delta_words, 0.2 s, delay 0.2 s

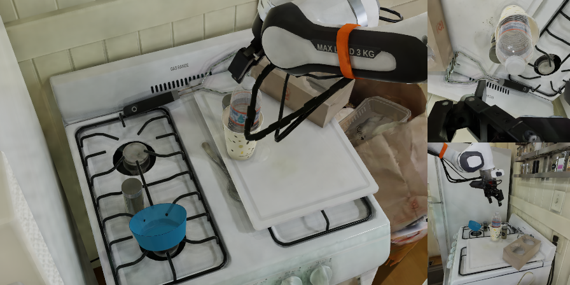R 74 786 797, -23 95 21, -68 0 -74, 87. Camera 1116, 0 79 62, 100 0 0

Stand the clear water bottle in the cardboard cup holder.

R left 4 down 48 away 11 tipnear 2 tipleft 2
